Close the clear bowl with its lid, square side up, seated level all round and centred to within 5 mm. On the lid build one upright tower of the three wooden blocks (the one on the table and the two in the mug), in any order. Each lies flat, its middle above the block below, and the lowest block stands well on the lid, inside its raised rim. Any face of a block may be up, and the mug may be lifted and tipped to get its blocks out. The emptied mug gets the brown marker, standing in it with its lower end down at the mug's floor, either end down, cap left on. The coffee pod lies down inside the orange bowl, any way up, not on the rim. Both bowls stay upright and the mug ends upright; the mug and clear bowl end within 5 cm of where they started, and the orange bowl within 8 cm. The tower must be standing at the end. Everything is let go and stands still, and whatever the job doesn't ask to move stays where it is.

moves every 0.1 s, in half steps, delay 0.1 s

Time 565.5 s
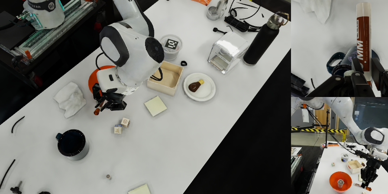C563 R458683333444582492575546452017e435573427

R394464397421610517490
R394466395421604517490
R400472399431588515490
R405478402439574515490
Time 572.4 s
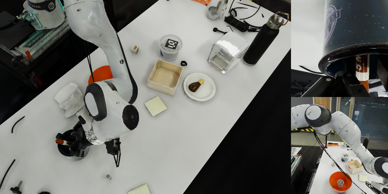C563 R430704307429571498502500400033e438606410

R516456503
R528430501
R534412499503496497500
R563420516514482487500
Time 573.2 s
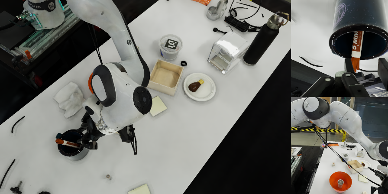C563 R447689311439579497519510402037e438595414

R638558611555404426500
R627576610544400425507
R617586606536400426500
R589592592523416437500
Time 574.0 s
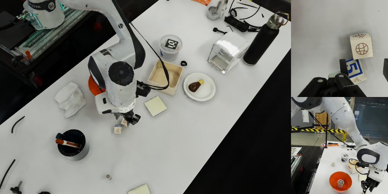C563 R481711333494600500589505454047e429579415

R508520510501492489500
R506512504499496492500
R506510504498498494500
R506510504498498494500
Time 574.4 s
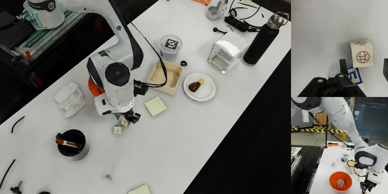C563 R481713334497600500591503459047e428580415

R504510505
R502508506
R499506504
hold
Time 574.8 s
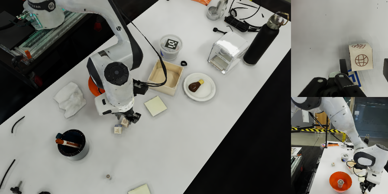C563 R482714335499600500591501459047e428580414

hold
hold
hold
hold
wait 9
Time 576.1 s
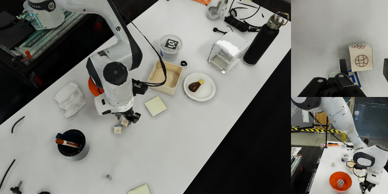C563 R482714335500600499591500459047e428579414

R499506503503490501500
R499512503503478501500
R499524503503474501500
R496534501501474502500
R497544497501482502500
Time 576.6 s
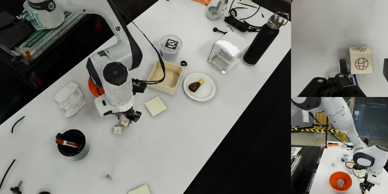C563 R482715336500600501595500468047e428580414

R497552492499488503500
R501550489496494501500
R502546487
R503534484
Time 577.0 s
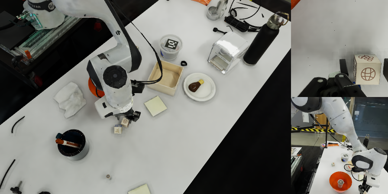C563 R481720337500600502596500472047e428582413

R503524484
R505516483
R505512483
R505512483498498501460
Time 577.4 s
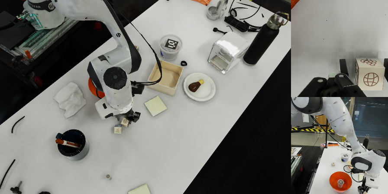C563 R481722337500600501596500472047e429583412

R505512483498498501460
R505512483498498501460
R504512486498498501467
R501512491499500503471
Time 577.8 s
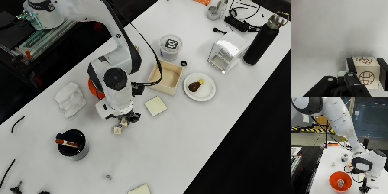C563 R482722336500600500596500473030e428584412

R501512496501500502471
R498512501501500502471
R497512503
R497510503
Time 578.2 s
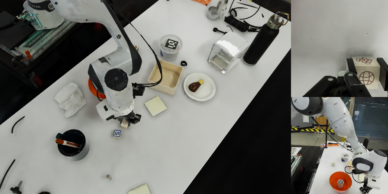C563 R482722335500600500597500474030e428584411

R497510503
R497510503
R497510503
R497510503
R497510503
R497510503
R497510503
R497510503
R497510503
R497510503
R497510503
R497510503
R498510505
R496510506
R496510506
R498488505
R498466505
R500432513
R503400522
R524384568503494501490
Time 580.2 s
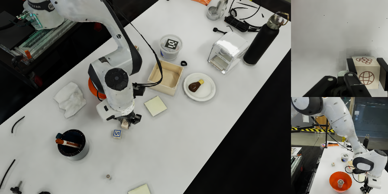C563 R483720334501600499597499475030e428583412

R542380615503488503490
R556394663503482503490
R562410690504480505490
R559424700502476506490
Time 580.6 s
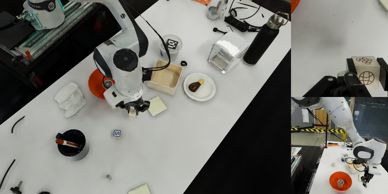C563 R493707345502600499598498483030e428574419

R554434697502474506490
R550440692501474504490
R548444687501472504490
R548450682499472503490
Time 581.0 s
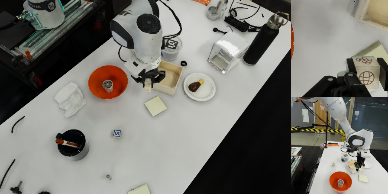C563 R507701372501600501600499499030e430566430

R550454680499472503490
R549462678499472503490
R551466677499474503490
R551476673499476503490
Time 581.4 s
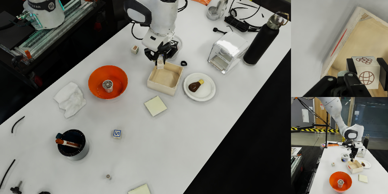C563 R520697399501600501599499517030e432562439

R550482669498478505490
R543494648498484505490
R538504627498488505490
R524516583498494505490
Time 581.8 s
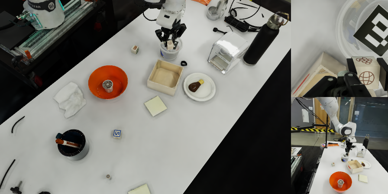C563 R531696424502600501595498530030e436562447

R513524549
R500518519
R495508504
R496498499
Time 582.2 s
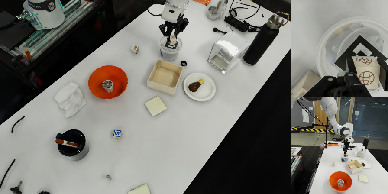C563 R534700433500600501594500534030e439565449

R494492500
R494490500
R492490501
R492492501
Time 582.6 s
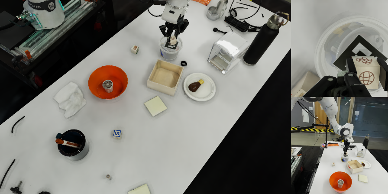C563 R534700432500600501595500533030e440565449

R492492501
R491492503
R491492503
R492494503
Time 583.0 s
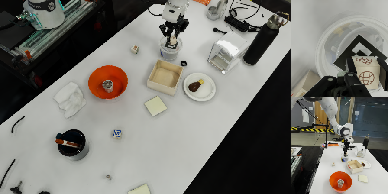C563 R534700432500600500595500532030e440565450

R492498501
R492500501
R494502500
R496502501
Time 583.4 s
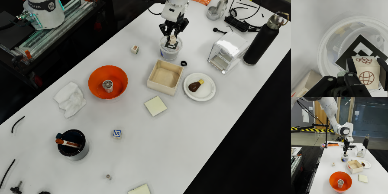C563 R533699433499600499595501532030e439564450

hold
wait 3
R501510502
R499520503
R501526502
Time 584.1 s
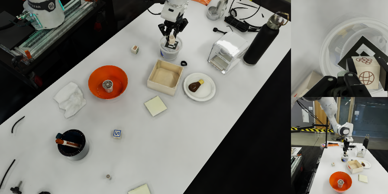C563 R533699433499600500595502532030e439564450

R504530501
R508526499
R510522499
R512518498
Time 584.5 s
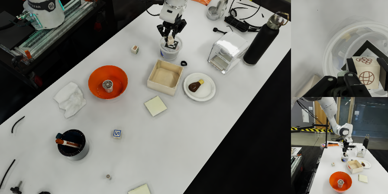C563 R531701433498600500595502532030e439564450

R512516498
R514514497
R512514498
R511514496
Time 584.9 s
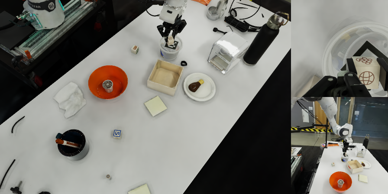C563 R532702433499600500595501532030e439565450

R509510497
R508506497
R508500497
R508498499
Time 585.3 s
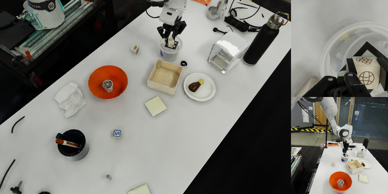C563 R532704433499600500595501532030e440566450

R504498499
hold
hold
hold
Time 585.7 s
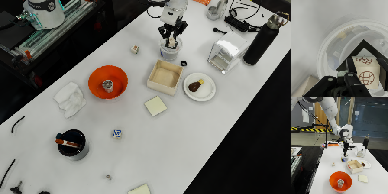C563 R533703433500600500595500532030e441566450

hold
R498500501500500500519
R498498501500500500519
R498498501500500500519
R498500501500500500511
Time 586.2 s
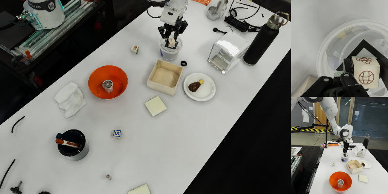C563 R533703433500600500595500532042e441566450

hold
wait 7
R498478501
R500458500
R492434501500496500500
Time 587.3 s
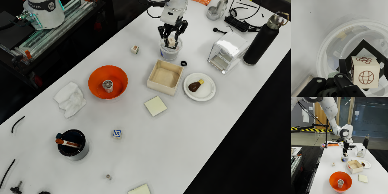C563 R533703433500600500595500532048e440566450

R482414502501492502500
R434436504503474501500
R387466510503454501500
R343510512503430501500
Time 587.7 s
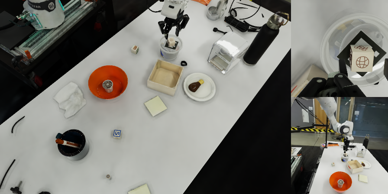C563 R531695432500600499593501537048e436561451

R324540512504416499500
R322560513504408499500
R329568513503406497500
R358566513503422497500
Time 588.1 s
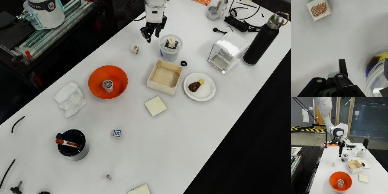C563 R508702433498600499572502569048e428555450

R386562512502436495500
R427546510502456495500
R458538508502468495500
R482522504502480495500
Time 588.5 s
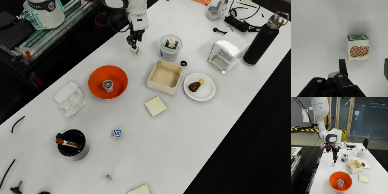C563 R491712434498600499549502587048e426555447

R496512499502488495500
R501506496501492496500
R502502495501492496500
R501502496501494496500
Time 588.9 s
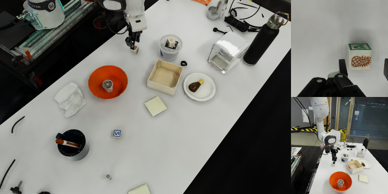C563 R490714435498600500545501589048e427555446

R501502497501494496500
R499502496
hold
hold
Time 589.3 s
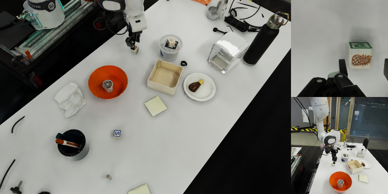C563 R490714434500600500543500590048e427555446

hold
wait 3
R499514503
R495530504
R495542504
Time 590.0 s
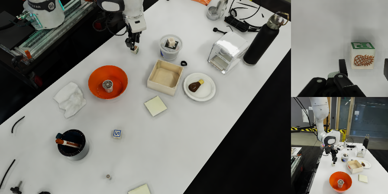C563 R490715434500600500542500591048e427556446

R496550501
R501546502
R506540500
R513526500
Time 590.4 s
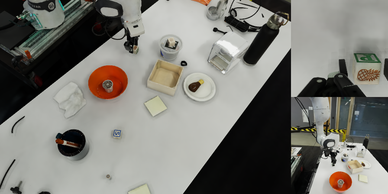C563 R487721435500600501541499591048e431559444

R514514497498506501500
R514506497498506501500
R514502497498506501500
R512500498498506501460
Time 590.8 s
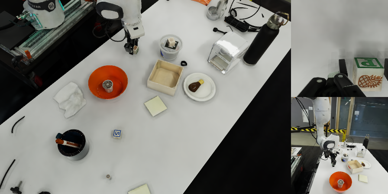C563 R488724435500600501540499591048e433561443

R512500498498506501460
R508502499498506501460
R504502499499504503466
R502504499499502503471
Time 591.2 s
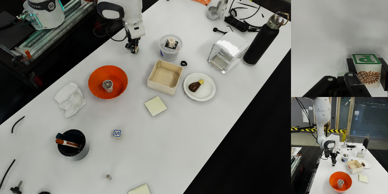C563 R489723434501600501543499590030e433561444

R499504498499500503471
R497504499499500503471
R497504499
R497502499
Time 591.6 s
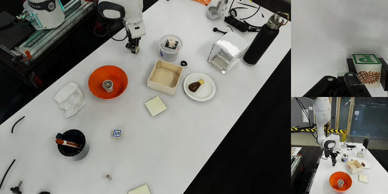C563 R489723434500600500543500590030e433561444

R497502499
R497502499
R497502499
R497502499
R497502499
R497504499
R497504499
R497502499
R497502499
R497502499
R497502499
R497502499
R497502499
R497502499
R497502499
R497482499
R497462499
R514426497502508499490
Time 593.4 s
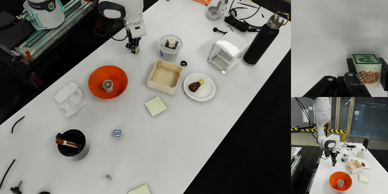C563 R489723434500600500543501590030e433561444

R532392500502518499490
R570362499501540497490
R597346500501556496490
R622348504501570496490
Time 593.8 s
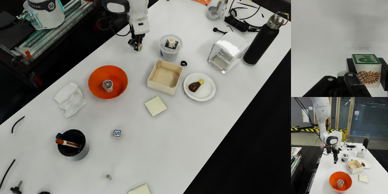C563 R495713432498600500554501584030e429557446

R635360506501578497490
R645384509501580497490
R653404508503578497490
R639448505503564497490
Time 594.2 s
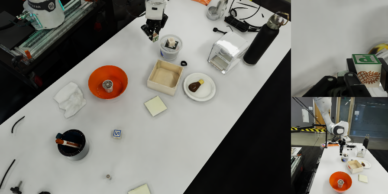C563 R515694431499600498582502558030e427554451

R626488503506550498490
R586522504506534500490
R557538506506522500490
R532526508506512498490
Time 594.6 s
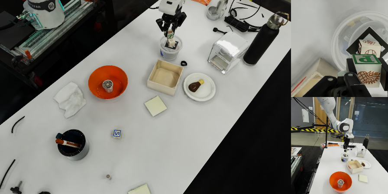C563 R530691430499600498593502536030e433559451

R521508512506508498490
R517488513505504496490
R515480514504502494490
R513478514504502494490
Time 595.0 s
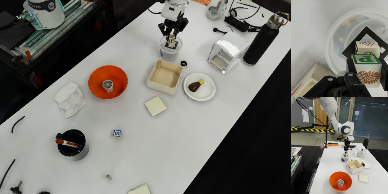C563 R532696430498600498595502533030e437563450

R509480514505502496490
R506482513
R503484508
R498488505
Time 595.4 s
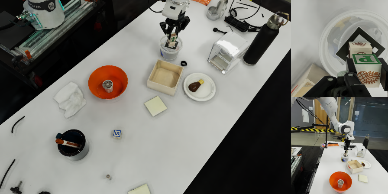C563 R534694431499600500595501531030e437563450

R494492502
R492496501
R492500501
R492502501
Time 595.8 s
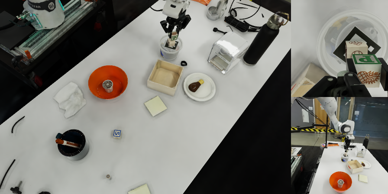C563 R535693431500600500595500531030e437562450

R492502501
R494500500
R496500499
hold
